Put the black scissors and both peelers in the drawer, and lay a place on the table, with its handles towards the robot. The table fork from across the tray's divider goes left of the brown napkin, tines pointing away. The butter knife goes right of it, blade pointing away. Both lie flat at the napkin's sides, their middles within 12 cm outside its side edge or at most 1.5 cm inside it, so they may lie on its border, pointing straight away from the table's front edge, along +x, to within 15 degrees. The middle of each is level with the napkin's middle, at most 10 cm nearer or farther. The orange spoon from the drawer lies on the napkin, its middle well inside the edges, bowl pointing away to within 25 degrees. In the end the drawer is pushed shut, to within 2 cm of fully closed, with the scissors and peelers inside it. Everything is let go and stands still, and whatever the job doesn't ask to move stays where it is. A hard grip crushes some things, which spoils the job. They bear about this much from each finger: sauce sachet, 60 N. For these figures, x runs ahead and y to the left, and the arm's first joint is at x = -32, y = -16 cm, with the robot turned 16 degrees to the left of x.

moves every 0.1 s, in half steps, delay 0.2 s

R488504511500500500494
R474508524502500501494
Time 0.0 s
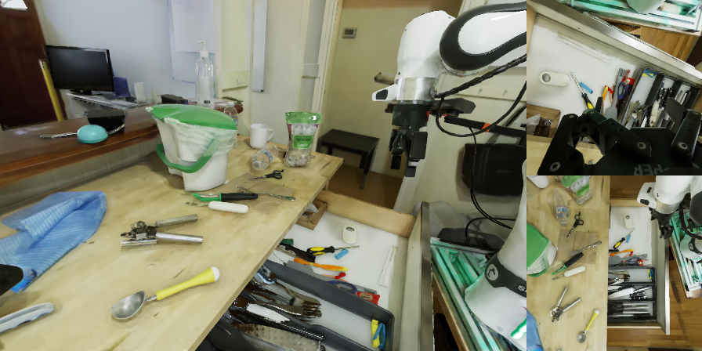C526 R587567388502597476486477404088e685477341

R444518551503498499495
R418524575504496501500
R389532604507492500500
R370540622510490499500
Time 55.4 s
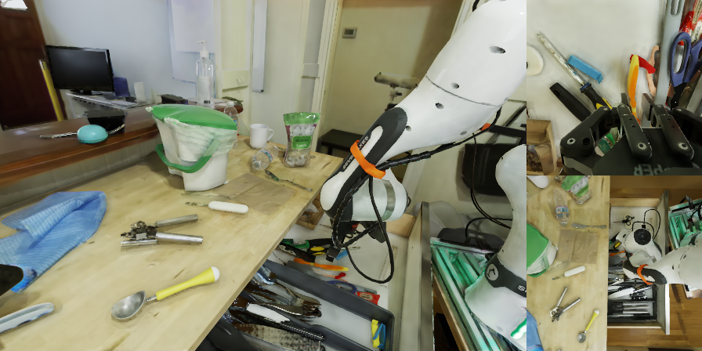C526 R556638391491599505461501408027e598482336

R501496496
R499494497
R499494497
R499494497
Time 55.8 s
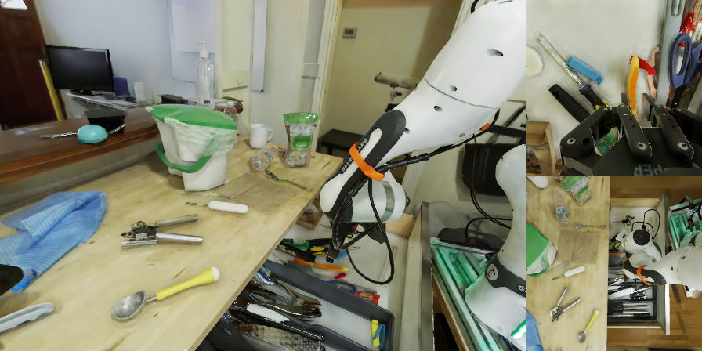C526 R556639391492600505461501408027e597483335

R499494497
R499494497
R499494497
R499496497
R501496498
R502498497
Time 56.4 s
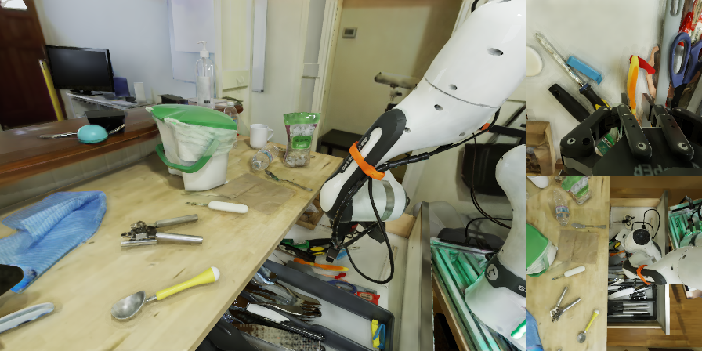C526 R555638391491599504460500408027e598482336

R504500498
R506502499
R506502499
R506502499
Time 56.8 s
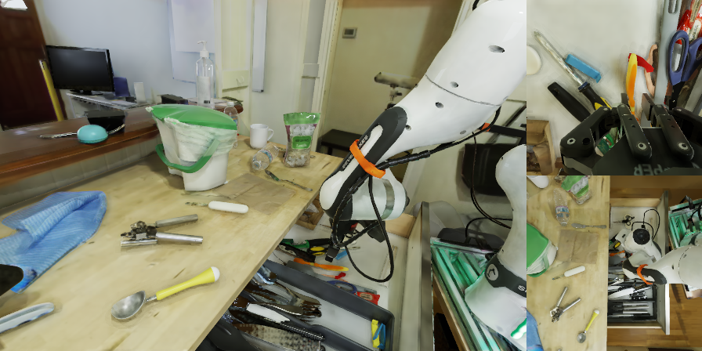C526 R555638391491599504460500408027e598482336

hold
hold
hold
hold
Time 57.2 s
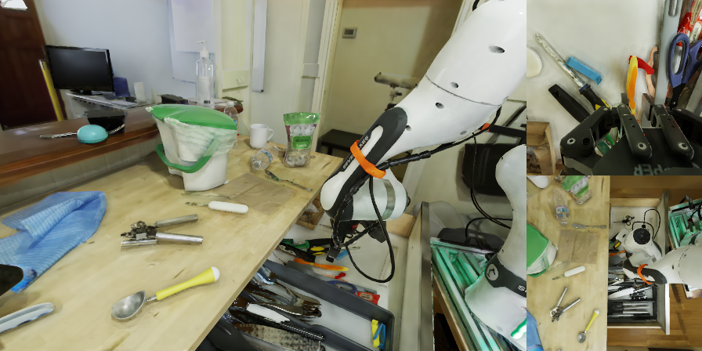C526 R556638391491600504460500408027e598482336

hold
R498516499
R496532499
R494542501
R493548510
R491548518
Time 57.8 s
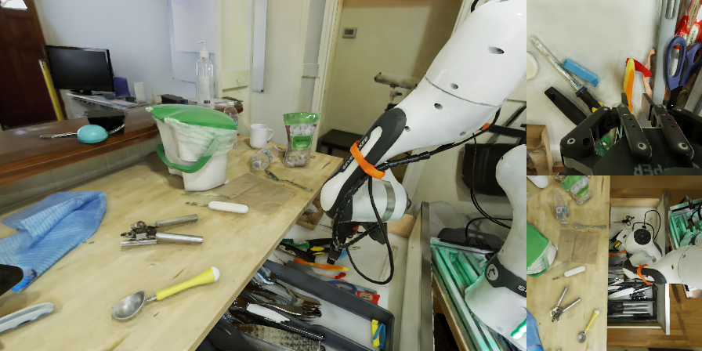C526 R556640389490600502461498408027e597483336

R489546519
R491544518
R492542516
R493536514
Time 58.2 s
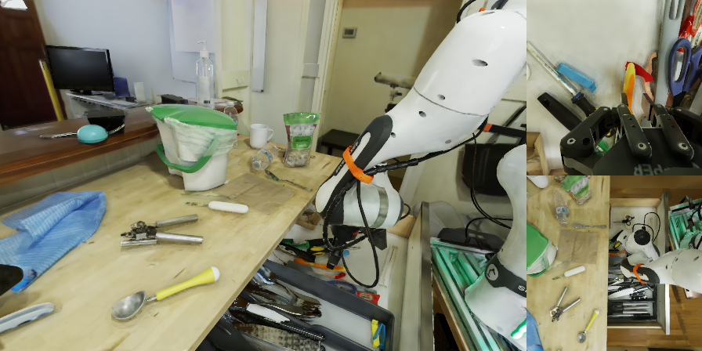C526 R556644389490599502461498408027e593486336

R493528514
R492522512
R492520512
R492518509502500501473
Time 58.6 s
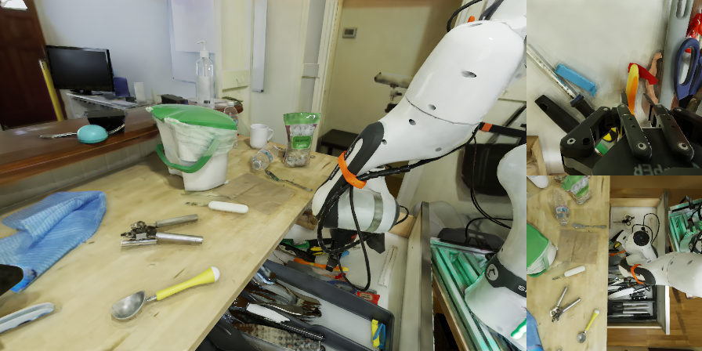C526 R556646390491600503461499408027e591488336

R493518510502500501473
R496516509503500499476
R497512508501498498486
R498512506501498498487
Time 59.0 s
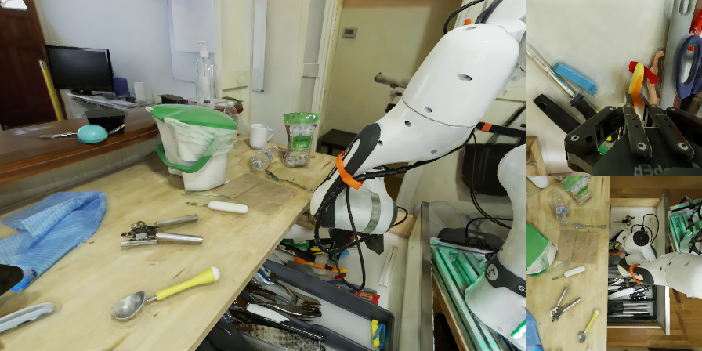C526 R555647390490599504461499408014e590489336

R499510504501500498487
R501510503
R501510503
R502510501
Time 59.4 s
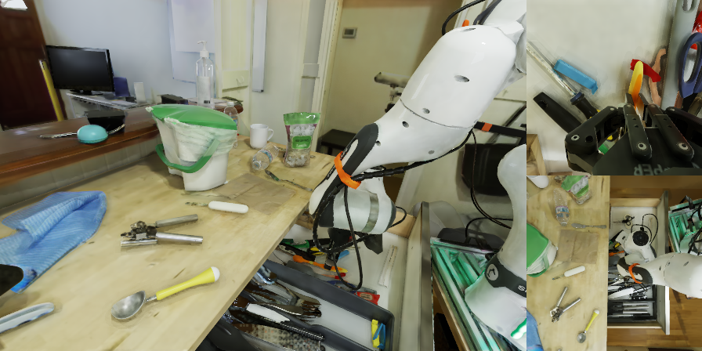C526 R555647391489599504461499408013e590489336

R502510501
R502510501
R502510501
R502510501
R502510501
R502510501
R502510501
R502510501
R502510501
R504494501
R507476500
R509438497501496498490
R512402493501496498490
R510376485499478504490
R508368470498462511490
R513382458494454513490
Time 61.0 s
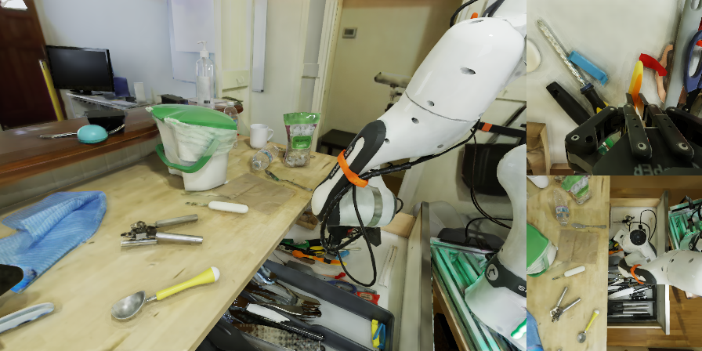C526 R554637395493600507471504404013e598482338

R517402453491454513490
R518428447489464512490
R516448441487472513490
R513464434485482512490e662472654
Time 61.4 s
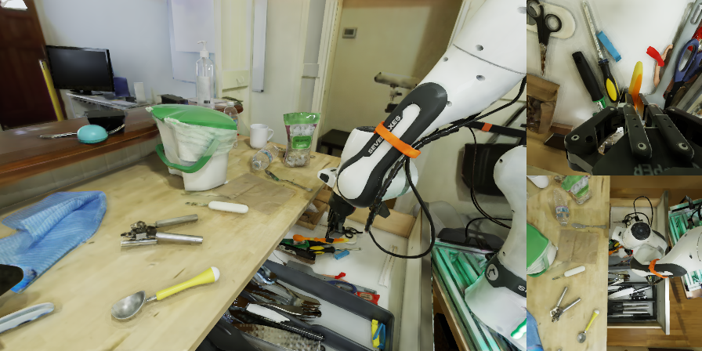C526 R554622397490599507493507400013e614473345

R509464436487486513490e650484632
R504440447488494514490e666492608
R500418454490502515490e678496583
R505384450488510514490
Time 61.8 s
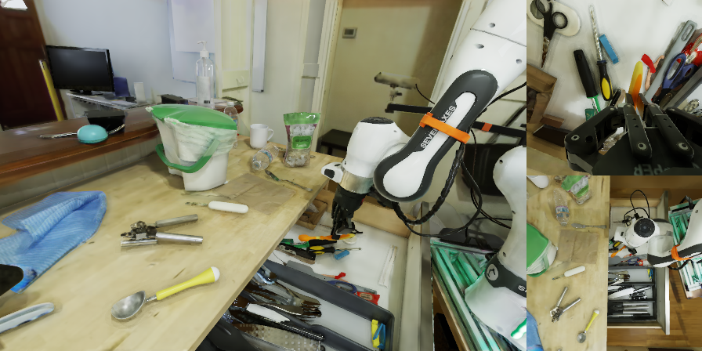C526 R557620394490599504503505400013e631469358

R512358446489516512490
R516338443491522511490
R518328447493528510490
R501348467496530509490
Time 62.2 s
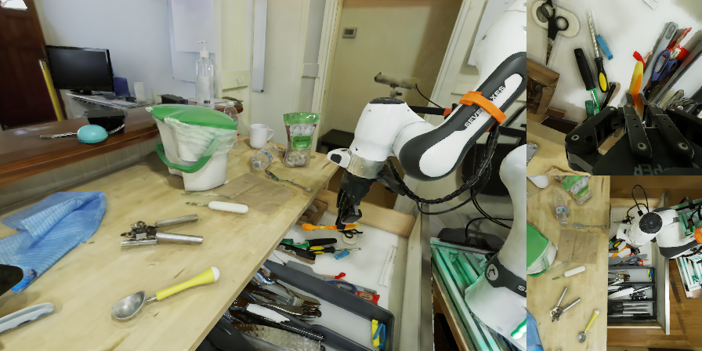C526 R558604390489599502497502400013e654469365

R483372486497530508490
R448418516498534503490
R418454536498540499490
R383488556499548494490
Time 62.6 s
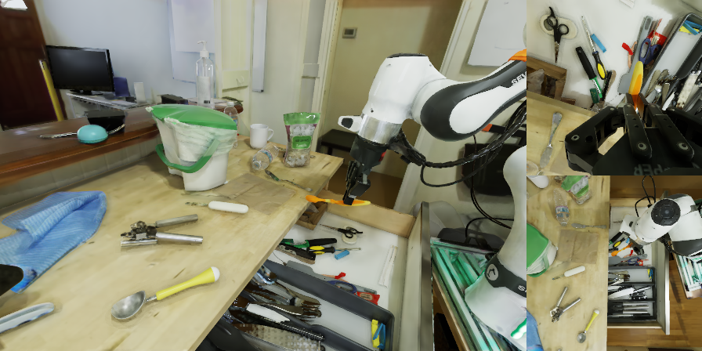C526 R556583389485599502483499401013e670472364

R358512571499552490490
R339526582502550489490
R327532593504548491490
R322534600508540491490
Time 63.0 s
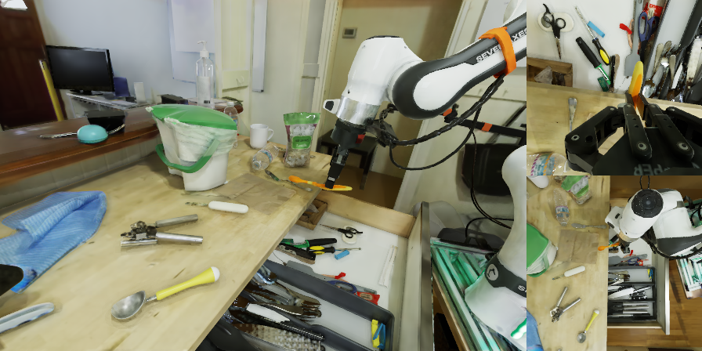C526 R541580398486599500461494408013e653470362

R321534606510532492490
R340548600512520493490
R359562589512512493490e293580460
R402570564508506491490e346574481
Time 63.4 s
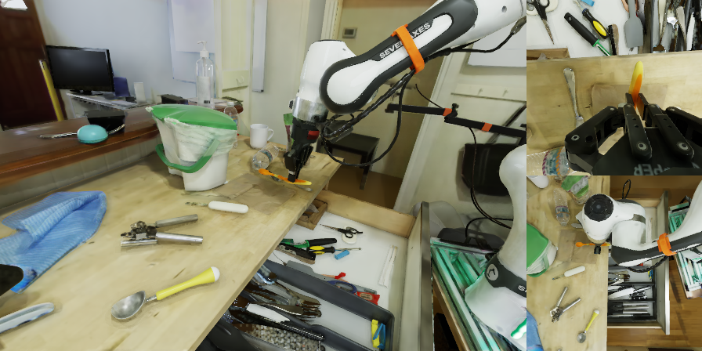C526 R517584411487599502443494418013e621471356

R434570545504502493490
R459556525
R472538513
R478514504
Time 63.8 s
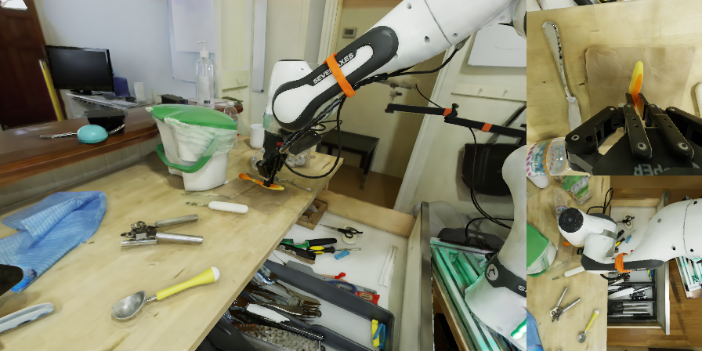C526 R506596420491599506441499419013e600480352

R483498501
R488496497
R491496496
R492496494502500501515
